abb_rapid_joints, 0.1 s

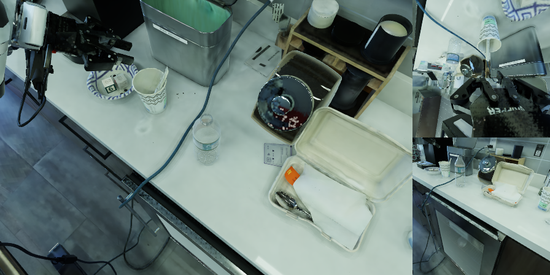R joints -3 1 24 -126 -77 133 112, 631 97 226, 66 -51 -56, 61 79 0, 40. Camera 390 -359 752, 34 31 -89, 66 -75 -1
MoveAbsJ [-3.0,0.9,23.9,-125.8,-77.1,132.7,111.6], vmax, fine, tool0;
g_MoveTo 39.6;

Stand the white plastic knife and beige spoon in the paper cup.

MoveAbsJ [-3.4,1.1,24.0,-125.6,-77.2,132.9,111.6], vmax, fine, tool0;
g_MoveTo 40.4;
